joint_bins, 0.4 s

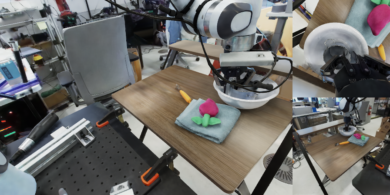R joints 0 56 -5 -80 6 137 -48, 721 -48 47, 0 1 -100, -65 76 1, 33. Camera 187 -326 419, 42 72 -55, 80 -58 -14

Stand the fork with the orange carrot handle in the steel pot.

130 94 132 94 127 131 122 104
